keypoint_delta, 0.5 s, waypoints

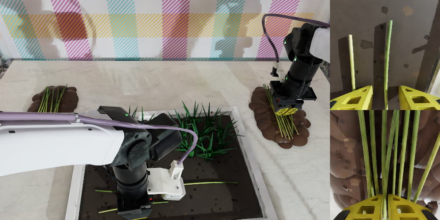R 329 550 505, 0 100 3, 100 0 -2, 3. L -60 555 243, 1 100 1, 16 0 -99, 27. Camera 585, 0 73 68, 100 0 0

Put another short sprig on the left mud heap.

R500500500504500500495500500 L495502501492500521500500471
